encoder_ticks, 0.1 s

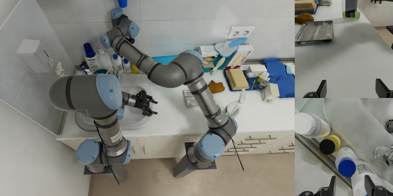R joints -47 -139 -38 -92 90 178, 683 156 192, 0 0 -100, -70 71 0, 48. L joints -90 -104 -148 -28 30 100, 303 -61 62, -8 -87 -49, -100 9 0, 78. Camera -195 12 1015, 52 -1 -85, -4 -100 -1
1518,464,1610,999,3070,4078,48,1024,869,367,1729,2385,3190,78

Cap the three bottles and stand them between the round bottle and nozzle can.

1529,433,1679,967,3073,4106,48,1024,869,367,1729,2385,3190,78
